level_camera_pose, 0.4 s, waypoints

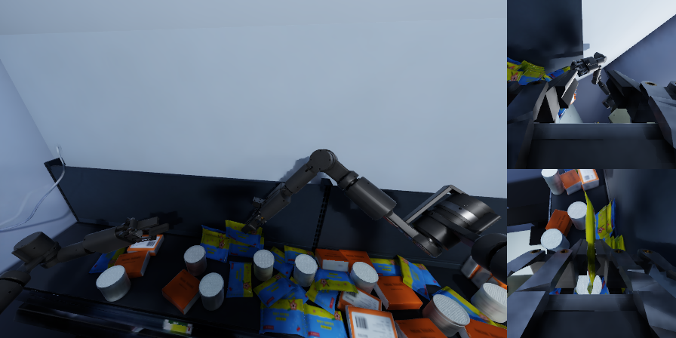R -19 453 457, -60 79 7, 23 9 97, 8. L -295 403 413, 95 -26 16, -16 -88 -45, 43. Base. Camera 653, 0 44 90, 100 -1 0
R495613364440579507523509597008 L426601353595474516484412455043 B500500500

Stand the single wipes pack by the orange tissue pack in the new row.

R496617366450586508516501599003 L426601353595474516484412455044
